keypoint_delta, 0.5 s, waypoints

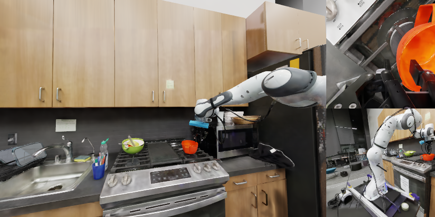R 286 252 852, -6 99 12, -84 -12 53, 35. Camera 605, 0 -3 100, 100 1 0

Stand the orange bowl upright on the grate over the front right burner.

R515441441497500502505502497
